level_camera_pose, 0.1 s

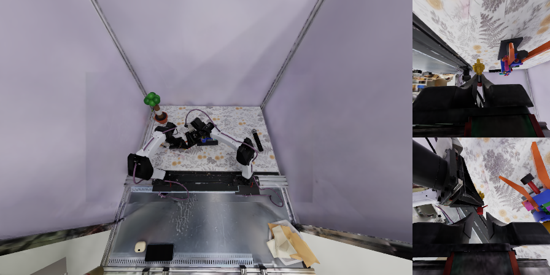R -118 793 392, -68 73 -3, 54 53 65, 35. L -153 824 389, 43 90 -5, 13 -1 99, 9. Camera 972, 0 87 50, 100 0 0
R471698348432573497554553565035 L462706347543590495513499599009

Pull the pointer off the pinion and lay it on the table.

R469700348432573497555553564034 L462706347543590495513499599000
